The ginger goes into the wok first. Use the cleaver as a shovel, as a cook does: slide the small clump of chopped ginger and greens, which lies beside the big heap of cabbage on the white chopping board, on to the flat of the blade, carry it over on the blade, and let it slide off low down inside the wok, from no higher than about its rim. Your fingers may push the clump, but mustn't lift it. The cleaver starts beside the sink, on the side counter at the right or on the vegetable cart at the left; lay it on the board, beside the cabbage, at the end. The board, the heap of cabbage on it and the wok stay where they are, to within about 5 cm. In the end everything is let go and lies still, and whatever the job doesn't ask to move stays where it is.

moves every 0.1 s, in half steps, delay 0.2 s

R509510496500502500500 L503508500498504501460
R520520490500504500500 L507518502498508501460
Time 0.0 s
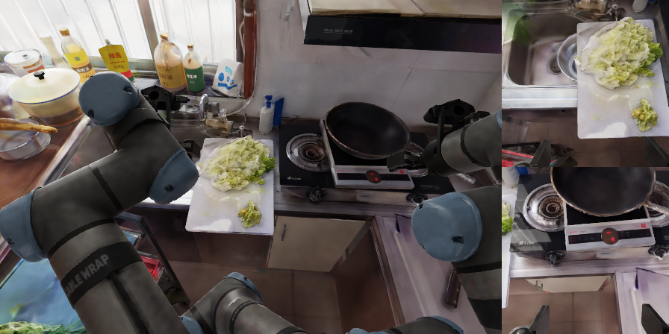C549 R599620355506587548599499490088 L455623366503588547600500494088

R549550479502512499500 L516542505495520504460
R575576467504516499500 L524566509491530504490
R604606453504524499500 L537596513488544507463
R627630443506528498500 L546620515484554509478
R643646434506532498500 L552638516482562509492
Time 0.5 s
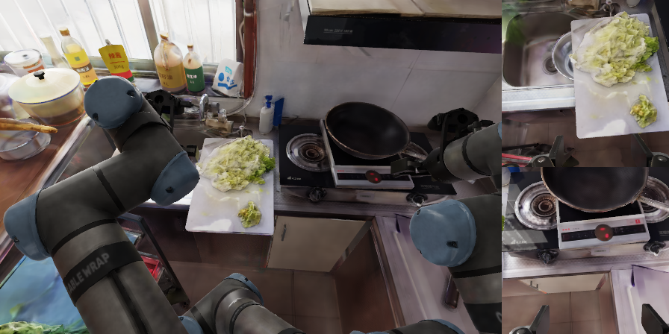C549 R605626352508587548599499485088 L457629367506590544599501485053

R652654430506534498500 L557648517480566510500
R655660427506536498500 L559654516480570510500
R658662425506536498500 L559656516478570511500
R657664423506536498500 L559656516480572513500
R657664423506536498500 L559656516480572513500
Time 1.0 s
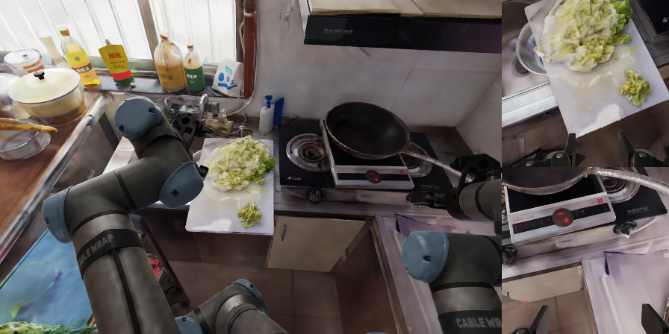C549 R627649343518585549595499468088 L465650369514594532588503453044

R659664422506536498482 L556644516481566511500
R659664422508536497482 L552634514483560510500
R659664422508536497482 L540606510486548508500
R656664422508536497490 L530582507489536506500
R642666430506532498491 L521552505492524503500
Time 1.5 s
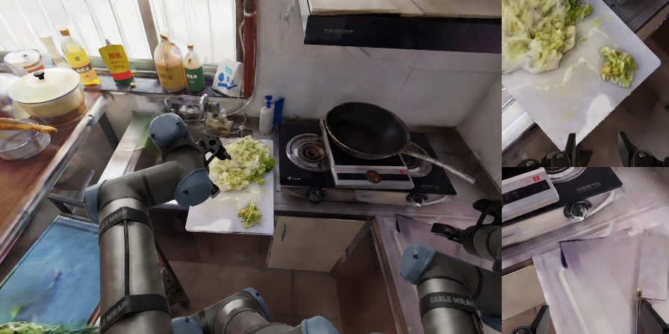C549 R652673332528584547587499450079 L473671372517597517567502426044

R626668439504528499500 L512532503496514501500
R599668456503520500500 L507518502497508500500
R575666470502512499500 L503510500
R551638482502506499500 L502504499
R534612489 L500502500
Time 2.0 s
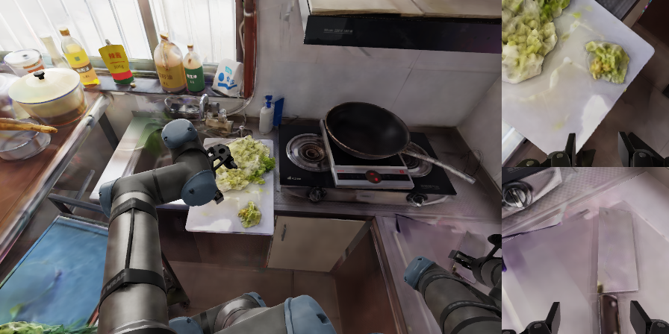C549 R671698324535582545579500438070 L476677372517598512559500420044

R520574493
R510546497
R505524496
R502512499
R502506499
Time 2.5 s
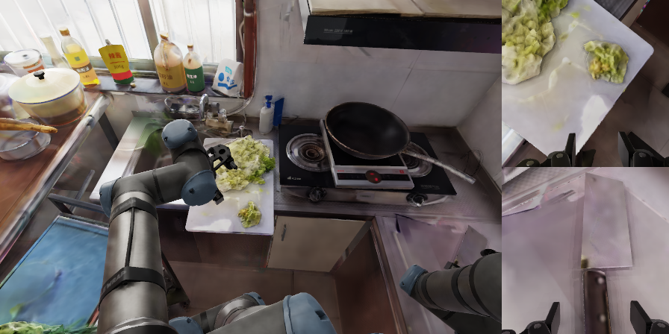C549 R675711323536582545578500437070 L476678372517598512559500419044

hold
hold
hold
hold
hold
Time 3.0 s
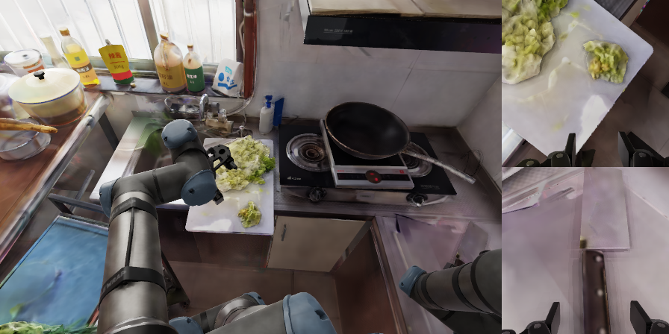C549 R675712322536582545578500437070 L476678372517598512559499419044

R504500505500500500491
R506502508500500500491
R517506520500500500491
R525510531
R539516546
R547518557
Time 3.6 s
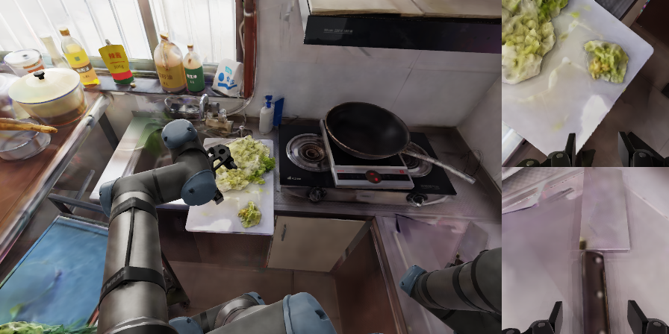C549 R677713324536582545578500437061 L476678372517598512559499419044

R548526559
R547530557
R539538546
R528544534
R519540523
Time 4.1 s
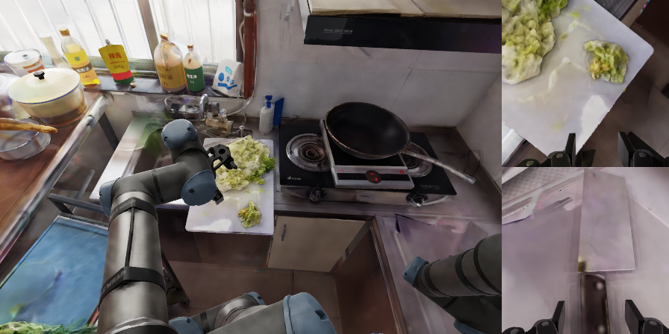C549 R684717332536582545578500437061 L476678372517598512559499419044

R512534516
R507522510500502500460
R505514506500502500460
R502508503500502500460
R502504503
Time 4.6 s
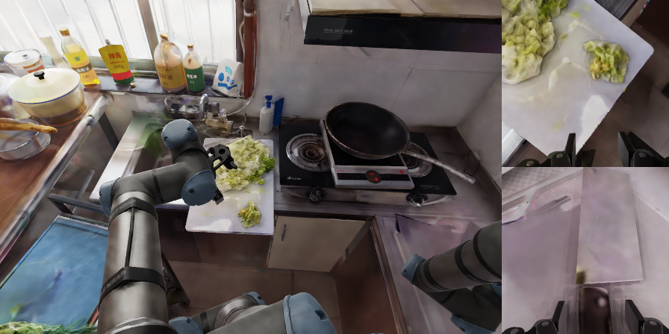C549 R685722334536582545578500437056 L476678372517598512559500419044

R501502502500500500460
R501500502500500500464
R500500503500500500467
R498500501500500500467
R498490501500500500467
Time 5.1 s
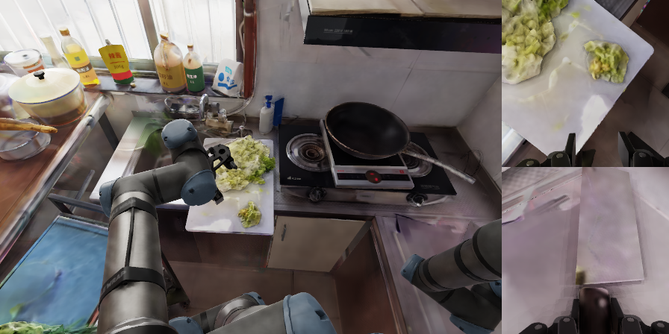C549 R686722334536582545578500437033 L476678372517598512559500419044

R497478500
R495446496
R494414495
R482394496500490500490
R471382494500482500490
R448396496500460500490
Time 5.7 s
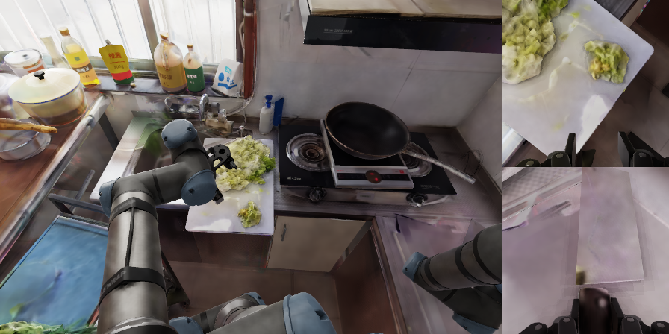C549 R685716334536582544578500437033 L476678372517598512559500419044

R432412498500440500490
R413432500502422499490
R400446499502410499490
R391456501502402499490
R387460502502398499490
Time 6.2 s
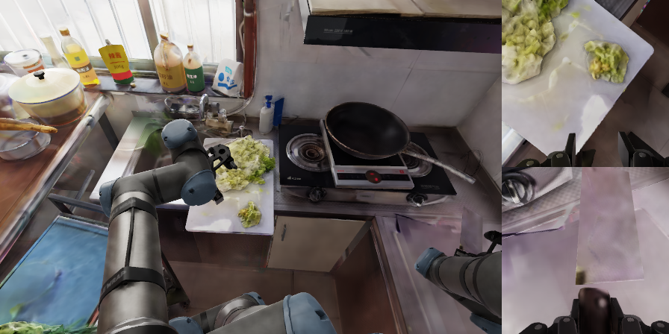C549 R676703334522583552592500460033 L476678372517598512559500419044

R382462508502394499490
R378464513503394500490
R369464528504394499490 L504508502501504502500
R361466538503394498490 L506514505501510502500
R350466559505394496490 L515536514501522502500
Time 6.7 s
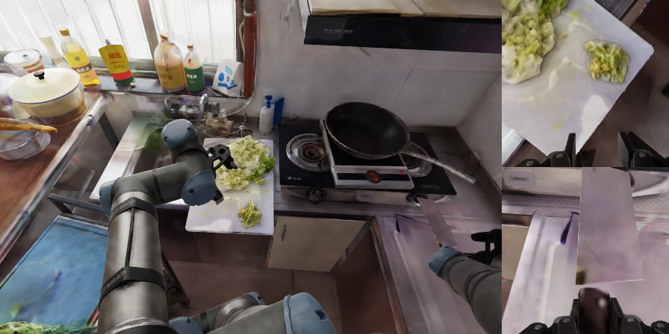C549 R656698336489583555598500519033 L476678372517598512559500419044

R340468573504394495490 L525554521502534503500
R329470589504394495490 L534576529502550503500
R322472602502394493490 L542592536504560505500
R315476607504394492490 L545602541502568506500
R310478610506396488490 L549610543502572506500
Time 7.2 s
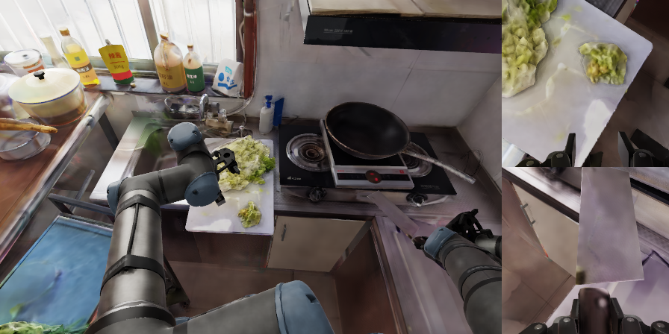C549 R635694346465583544577498564033 L479685375518598510545501411044

R306490604511402482490 L548606542502570506500
R300502596515408474490 L545602541504566505500
R295518582524418462490 L537582533504554505500
R290530573533428453490 L529564526502542503500
R301544560535440454490 L517542517501528502500
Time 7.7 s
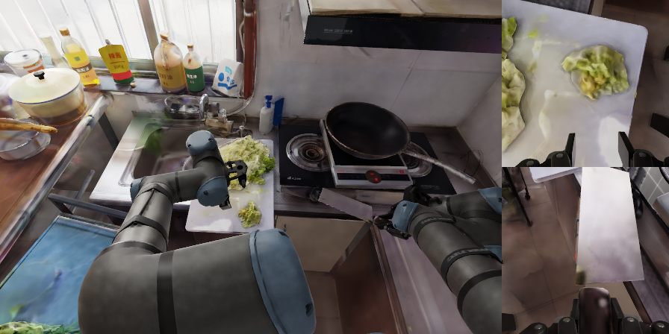C549 R606693362455585527535489593033 L486700382517598506511504401044

R312556552535450457490 L510524510501516502500
R347566539527464470490 L505512506500508500500
R377576529519476479490 L502506503
R413570520512486489490
R440560512507494492490
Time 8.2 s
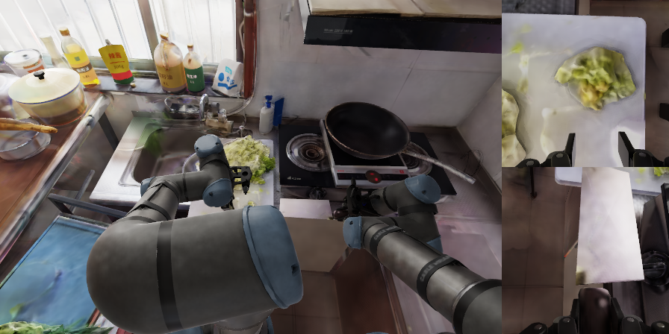C549 R577702371466589530503469595033 L488705383517598504499504400044

R465540506
R480524503
R491512502
R496506501
hold
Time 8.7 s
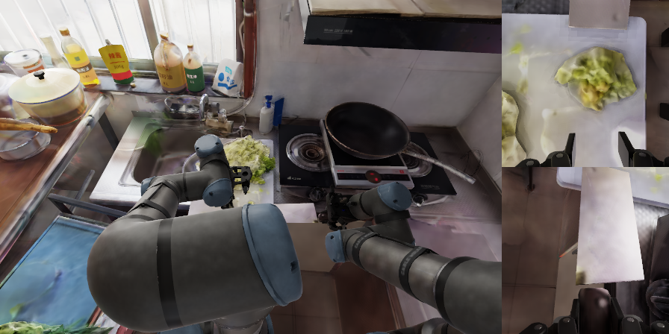C549 R571708372468590531500467594033 L488705384517598504499504400044

hold
hold
hold
hold
R499510498 L500508500500500503500
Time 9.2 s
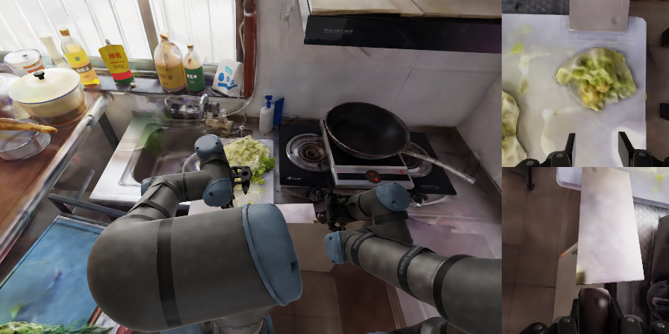C549 R571708372468589531500467594033 L488705384517598504499504400044

R497520500499498498490 L502514499501500504500
R494520499498498494490 L503538500501500512500
R493518500498498491490 L506558498501500519500
R486512501500500490490 L506578498502500523500
R481506501500500490490 L508590497502500526500
R470504503498500491490 L508584497500500520500
R462502503500500493490 L509572496501500514500
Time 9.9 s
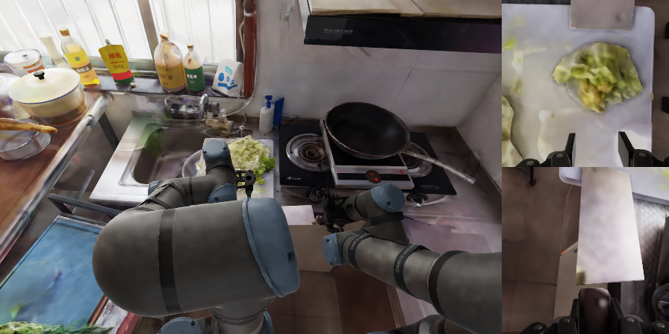C549 R569711372471591531498468595033 L489714384508600505499505400044

R454500502 L515552496499500508500
R450500502 L518534497
R447500502499500496490 L518520497
R445500503 L518512497
R445500503 L513506498
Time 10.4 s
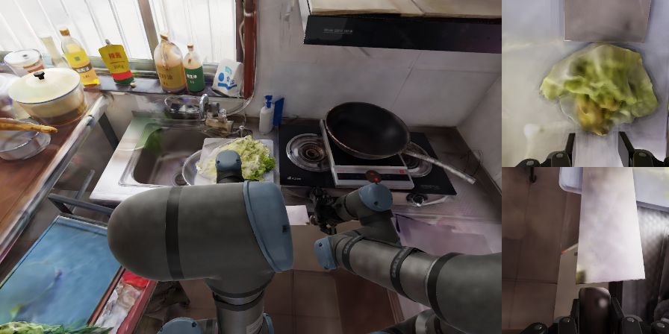C549 R563712372474592530497468595033 L491721384503600505499505400044

R445500503 L509504498
R446498505500500497490 L504502499
R446498505
R446500505
R446500505500500497490
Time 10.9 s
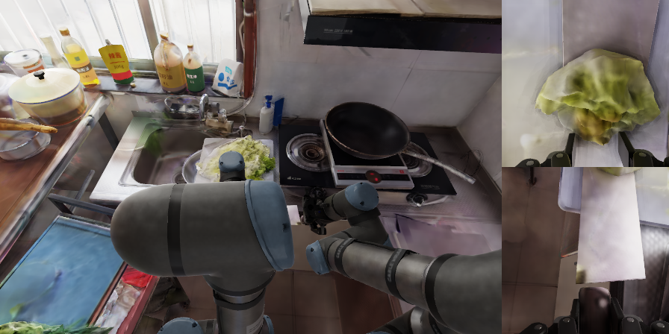C549 R555712372475592530497468595033 L492722383503600505499505400044

R449500505
R452500506500500497490
R461500504
R470500503
R480500503
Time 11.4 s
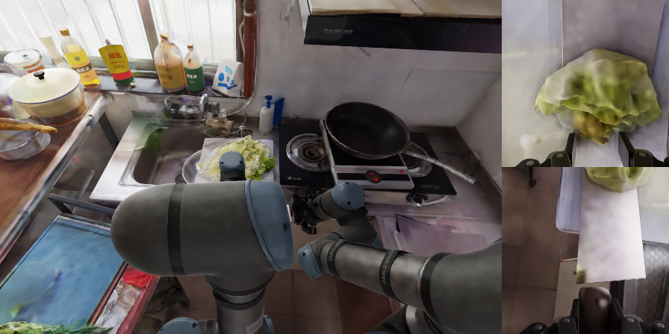C549 R548712373476592530496468595033 L492722383503600505499505400044

R488498501
R494498502 L496488501
R497498502 L491476502
L476442498
R501498502500500503490 L463414497
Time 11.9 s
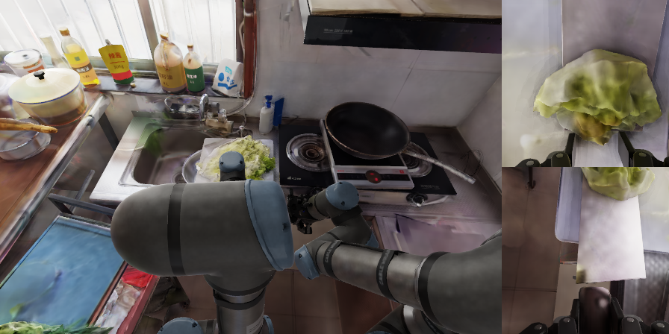C549 R545712373477592530496468595033 L492722383503600504498505400044

R506498501499500508490 L434380489
R508498501498500514490 L414356481
R514496502497500522490 L415366479
R517496503497500530490 L423382480
R520496503497500532490 L446420485
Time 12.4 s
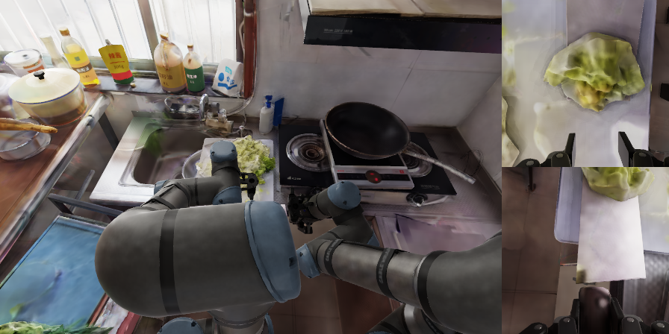C549 R546712373473592529497469595033 L484706382503600504498505400044

R521494502497500537490 L467450489
R521494502498500534490 L482472493
R520494500497498532490 L490486497
R516496501498498524490 L496492498
R511496502497498520490 L497496500
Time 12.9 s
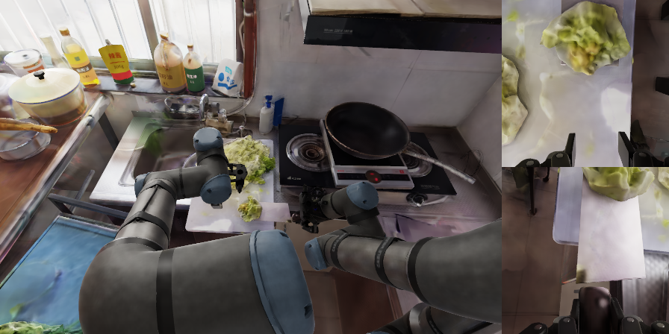C549 R549711373458586528503471596033 L477697380503600504498505400044

R507498500500500513490
R504498499500500507490
hold
hold
hold
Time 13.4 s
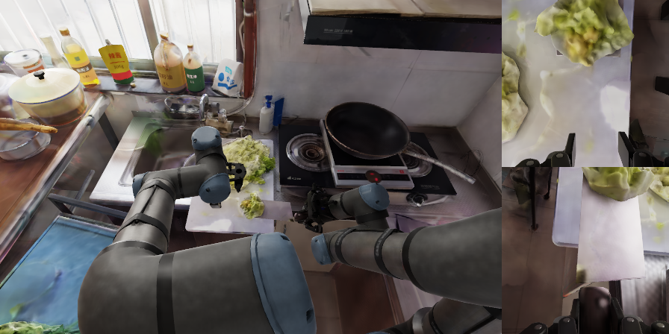C549 R550710374451583527505472596033 L477696380503600505498505400044

hold
hold
hold
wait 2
R503490500500502500490 L493494498500498500540
R507480500500504500490 L486486498500496497540
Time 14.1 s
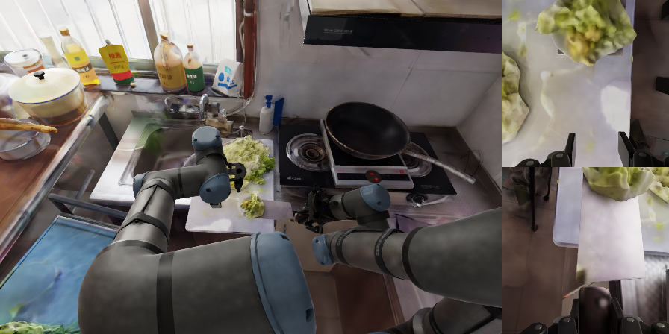C549 R550711373451583527505472596033 L477696381503600505498505400044

R516448498500512500490 L464464495499492496540
R526420495500518500490 L445442493499488496540
R540386493499528498490 L420416492500486493537
R548362492499534498490 L402398488498482491523
R558352494499540498490 L388386486499480488508
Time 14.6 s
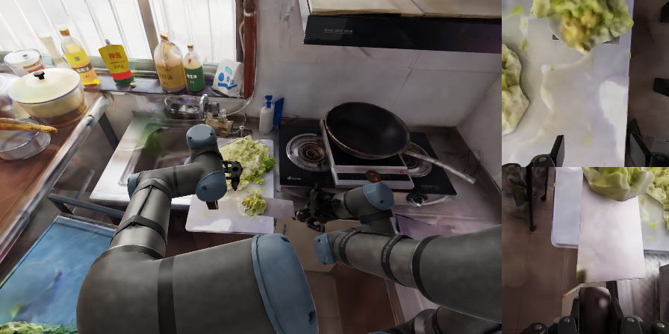C549 R552704373452583529509472595033 L472692380505600504502504400079

R566350496499544498490 L379378485499478488500
R574358500500550500490 L376374484499478488500
R582368504500556500490 L375372483499476488500
R592382509502562499490 L375372483499476488500
R598394515502568499490 L375372483499476488500
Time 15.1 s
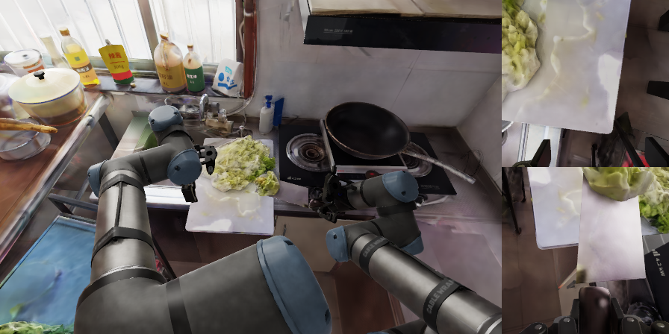C549 R562683372461584538530472591033 L455675378510599504513503401088

R601406519500572500490 L384380484499478488500
R604414523500574500490 L391386484497480490500
R602424527500574500490 L413408487498484491500
R598430532500576500490 L433430490498488494500
R590442538500576500490 L455454493499492496500
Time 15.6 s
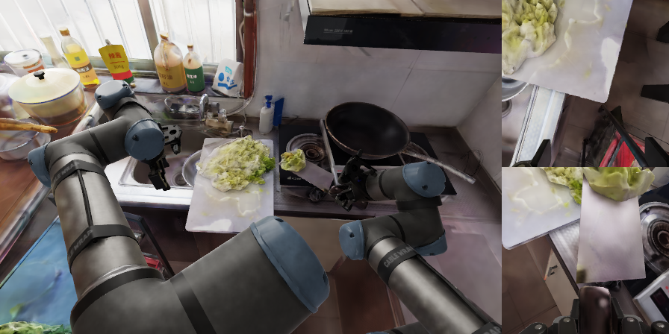C549 R576669375477584549560472575033 L438657376515599504525501403088

R582448544499576498490 L472472496
R572460551497576500490 L486484498
R563468555496576498490 L492492499
R554482562494576499490 L497494500
R546490568494576499490
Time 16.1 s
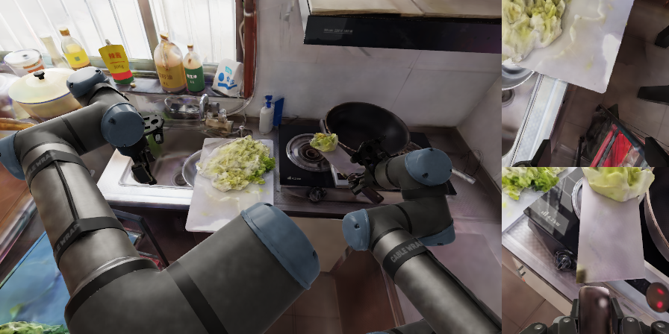C549 R589662381499585553585473546033 L432652375517598505528500404088

R539498573493576498490
R534502577493576498490
R530506577492572499490
R527506577490570500490
R525504574482560503490
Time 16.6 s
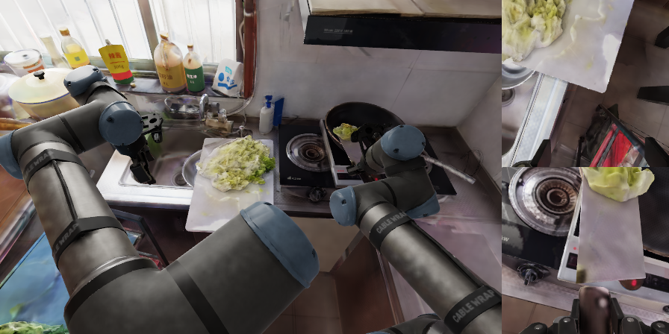C549 R596661393521587545596473507033 L432651375517598505528500404088

R522504573478552507490
R518500569470538513490
R516498565464526519490
R513494558465518526490
R511492552467514532490
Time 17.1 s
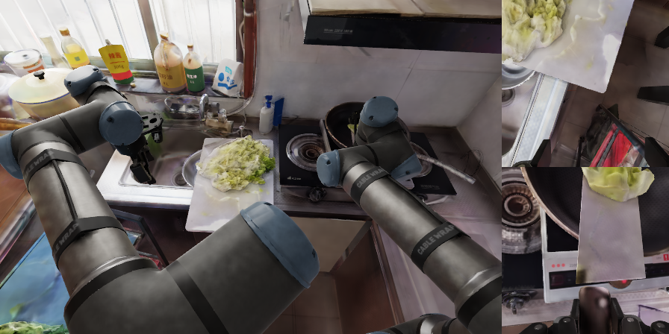C549 R599662403527592530596476487033 L432651375517598505528500404088

R508488541475512541490
R507486532485514546490
R505482526494516552490
R504480522499518556490
R504480519503520558490
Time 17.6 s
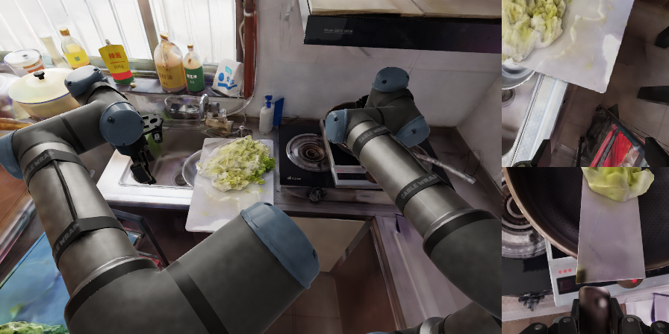C549 R600661409510598515598493482033 L432651375517598505528500404088

R505478516506520558490
R505478516506520558490
R505476516507520557490
R502480513507518547490
R501484512506514538490
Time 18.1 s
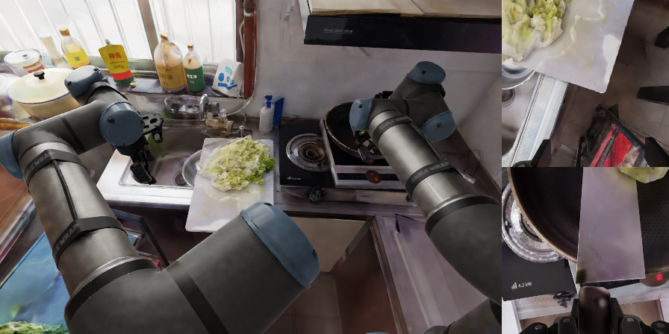C549 R600658412482597517594522473033 L432651375517598505528500404088

R499488508505510526490
R499490506503506518490
R485492494508502504490
R473494480511498492490
R459498461516494478490
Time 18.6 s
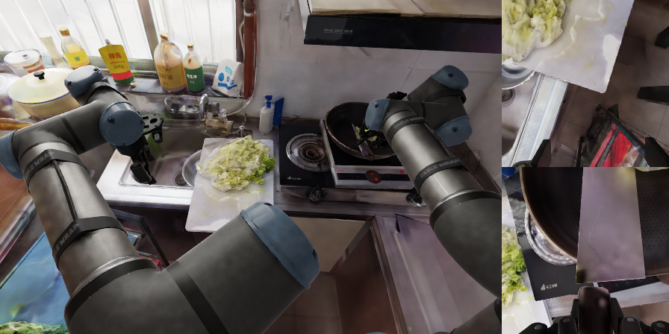C549 R600656413468592521587537468033 L432651375517598505528500404088

R451498447521490467490
R458502419530484453490
R468506397539480441490
R480508383542478436490
R490508378544476435490
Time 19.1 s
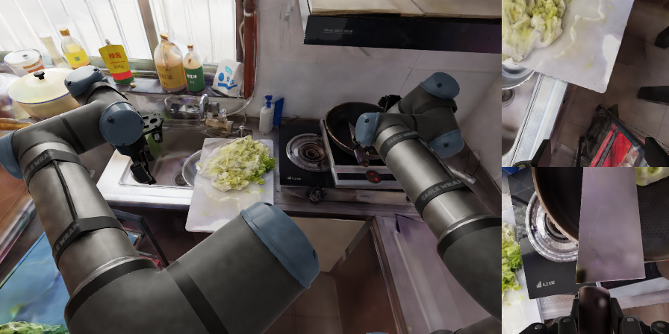C549 R594656405482594529594526476033 L432651375517598505528500404088

R495506399537480445490
R498504420529484456490
R501502447520490473490
R500500470513494483490
R501500484507496492490
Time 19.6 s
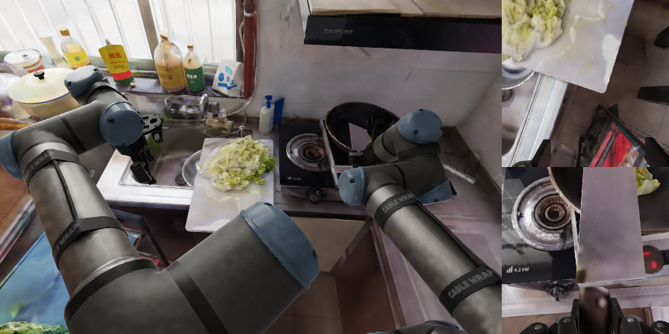C549 R592658390504589546599501489033 L432651375517598505528500404088

R500498493
hold
hold
hold
hold
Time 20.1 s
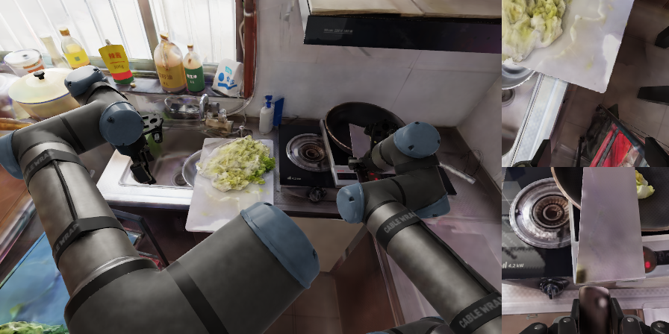C549 R593658388507587549600498491033 L432651375517598505528500404088

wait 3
R496502498500494500490
R491504494500488500490
R478508487499470498490
R465512479499454498490
R449518468499436498490
R437520462500420497490
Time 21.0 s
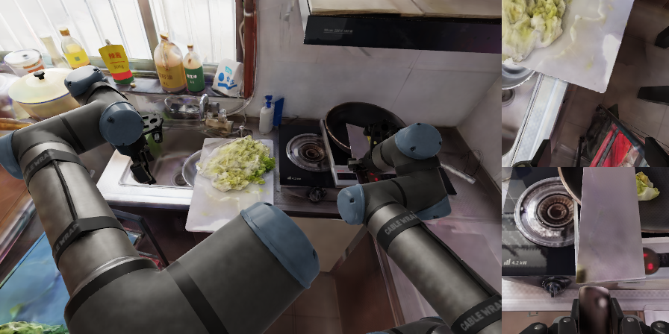C549 R591658387503587549600497498033 L432651375517598505528500404088

R428524456500410497490
R421526454502404499490
R412532458502400499490
R403538463502400499490
R388552473502400499490
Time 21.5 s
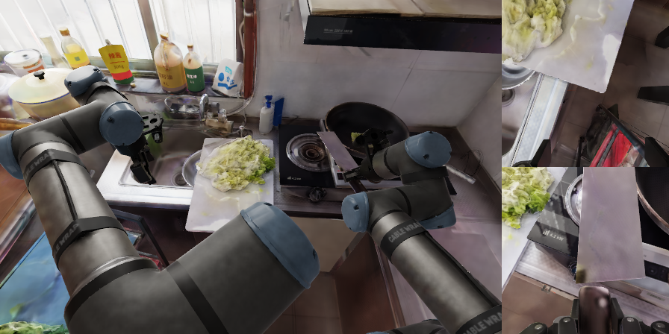C549 R579662380481587545589496546033 L432651375517598505528500404088

R374564481500402497490
R355580495499404498490
R339592505499406498490
R326602514499406498490
R317608521500408500490
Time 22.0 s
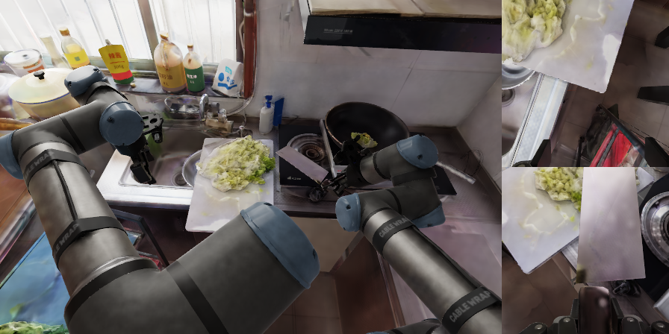C549 R562670378464588532559495581033 L432651375517598505528500404088

R315614522500416500490
R316620524500422500490
R323624519500438500490
R329628517500450500490
R338630513500466500490
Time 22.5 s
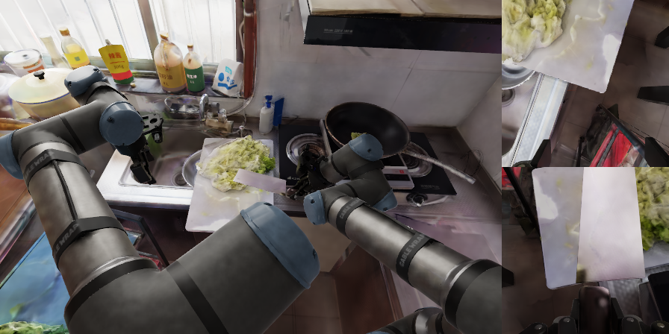C549 R535687381454588513518495598033 L432651375517598505528500404088

R346634510500480500490
R358630506500488500490
R369626505
R396606505
R422588503
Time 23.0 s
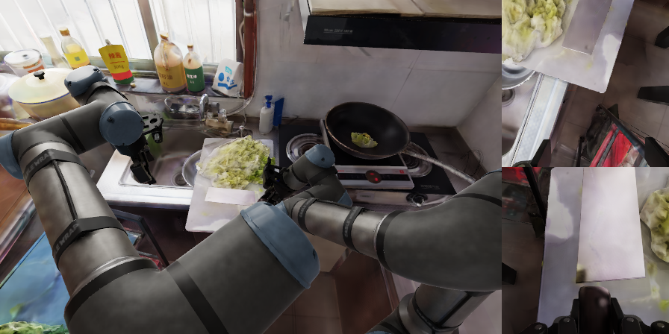C549 R512706383453588506504495600033 L432651375517598505528500404088

R444570502
R461556501
R473542500
R481530501
R488520501
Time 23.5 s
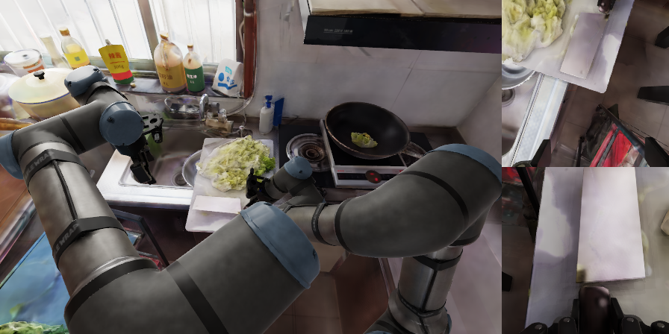C549 R502718384453588506503495600033 L432651375517598505528500404088

R494514499
R497510500
R500500500
hold
hold
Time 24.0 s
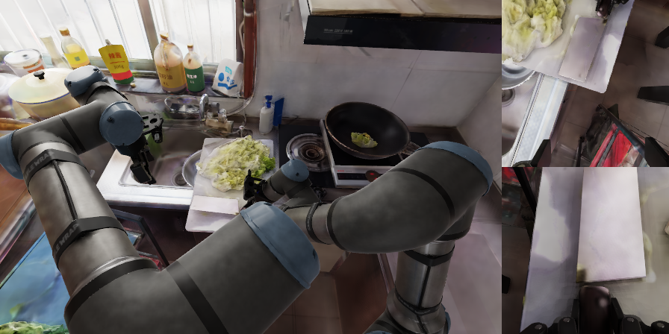C549 R500719384452588506503495600033 L432651375517598505528500404088

hold
hold
hold
R500500500501500502525
R500500500501500502525
R500500500501500502525
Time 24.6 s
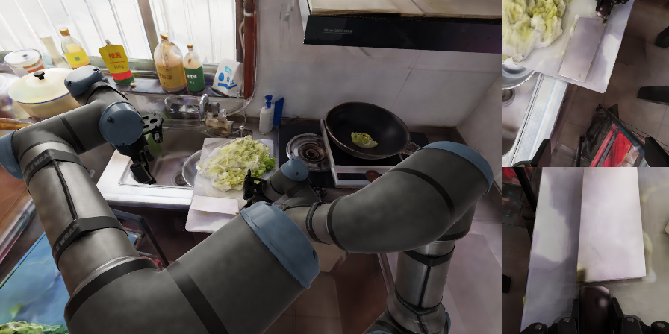C549 R500719384453588506503495600033 L432651375517598505528500404088

R500498500501500502525
R506484498500500500524
R512468499500500500508
R537434493500500500530
R558406487500500500530
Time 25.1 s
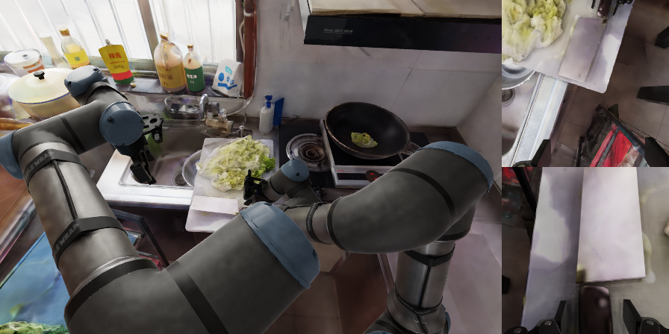C549 R501718384452587507504494600058 L432651375517598505528500404088

R594384475500500500530
R621370465500500500530
R632372460499500498521
R633378458499500498505
R610402464
